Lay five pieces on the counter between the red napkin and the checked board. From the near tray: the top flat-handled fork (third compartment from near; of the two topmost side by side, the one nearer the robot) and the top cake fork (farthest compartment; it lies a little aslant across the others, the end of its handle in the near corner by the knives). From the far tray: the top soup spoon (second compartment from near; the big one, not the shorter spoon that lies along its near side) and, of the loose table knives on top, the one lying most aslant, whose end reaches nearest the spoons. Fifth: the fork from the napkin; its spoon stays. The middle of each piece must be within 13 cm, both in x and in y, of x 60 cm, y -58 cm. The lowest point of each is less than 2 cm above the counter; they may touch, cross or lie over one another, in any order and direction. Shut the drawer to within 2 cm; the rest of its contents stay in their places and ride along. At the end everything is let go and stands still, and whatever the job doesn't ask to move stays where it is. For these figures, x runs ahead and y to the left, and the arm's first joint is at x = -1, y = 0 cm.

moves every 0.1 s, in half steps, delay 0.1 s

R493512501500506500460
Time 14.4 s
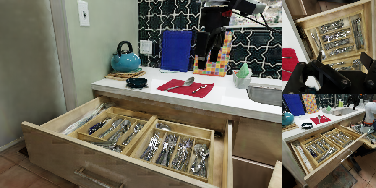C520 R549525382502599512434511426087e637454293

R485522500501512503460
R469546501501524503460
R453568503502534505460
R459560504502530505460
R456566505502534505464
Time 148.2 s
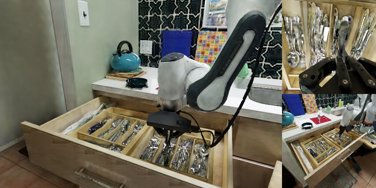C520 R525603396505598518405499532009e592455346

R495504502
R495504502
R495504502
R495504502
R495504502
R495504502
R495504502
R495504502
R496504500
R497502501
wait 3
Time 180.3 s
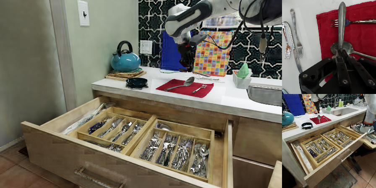C520 R571552497534594507438528427008e591480380

R575502553505478489491
R577506554507482490491
R577508558507482490491
R585508564507482490491
R571508556508486493491
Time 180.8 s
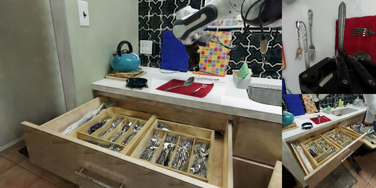C520 R585553504537592511448530420008e594481382

R571518556507490494491
R571530556507494494491
R573538557506496496491
R560534553508496497491
R551538547508496497491
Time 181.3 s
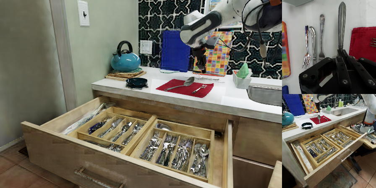C520 R597558510538592512452530418008e598485385

R539536539508498497491
R533534534508498497491
R529528533508498497491
R524520530508496497491
R523516528508496497491
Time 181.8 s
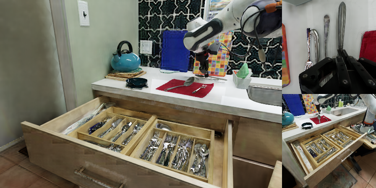C520 R603565514538592512452531418008e600489388

R522514525506498496491
R521514522506498496491
R518510523506498496491
R518512523508498497491
R520512524508496497491
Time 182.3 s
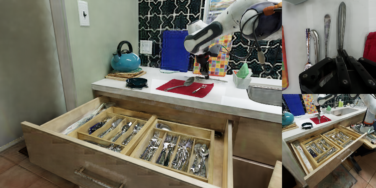C520 R604568515538592512452531418008e600490389

R521512522508498497491
R520508520506498496514
R518504519506498496509
R515502520508498497509
R513500519508498497500
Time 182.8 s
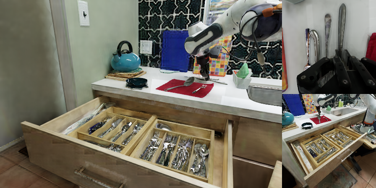C520 R605570515538592512452531418017e601491390

R513500519508498497500
R511502514
R507504508
R501504503
R496504498
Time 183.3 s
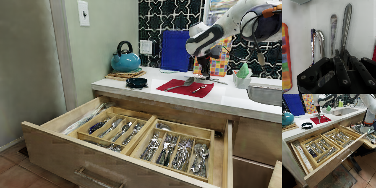C520 R607569518540591516454534418017e601491390

R495502496
R495500496
R498500495
R500498496
R502498496
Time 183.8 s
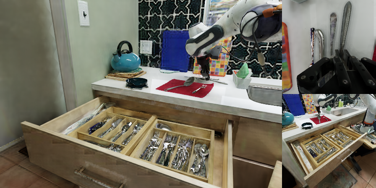C520 R607570518539591516453535419017e601492390

R502498496
R502498496
R500496496
R499496497
R499496497
R499496497
R500496496
R500498496
R501498498
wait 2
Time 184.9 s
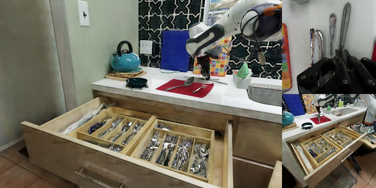C520 R607570518539591516453534419017e601491389

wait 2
R495490498
R491478496
R483462490
R476450485
R464448462
R455448438
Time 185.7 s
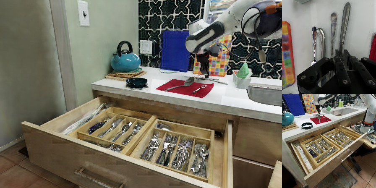C520 R604565518538591518453535419017e601489388

R463464440
R470476439496510500512
R480484441497518503512
R485492445499532506509
R485496450500542509500
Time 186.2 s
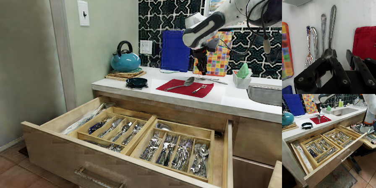C520 R597559510538591516450535421029e599481383

R482498452501550513500
R477498454502554516500
R476498456503554517500
R478496457503556517500
R478496457503556517500
